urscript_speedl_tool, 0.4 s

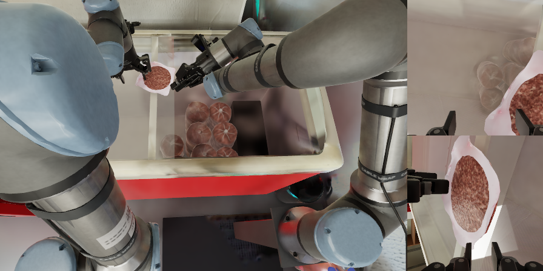R -43 719 453, -76 55 -35, 50 84 23, 26. L -189 714 475, 5 100 0, 98 -5 20, 71. Camera 722, 7 93 36, 100 -7 0

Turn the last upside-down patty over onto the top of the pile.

speedl(in_tool([0.051, 0.016, -0.021, 0.00, -0.01, -0.01]), a=5) # right
rq_move(181) # right
speedl(in_tool([-0.021, -0.021, 0.003, 0.06, 0.01, -0.21]), a=5) # left
rq_move(50) # left
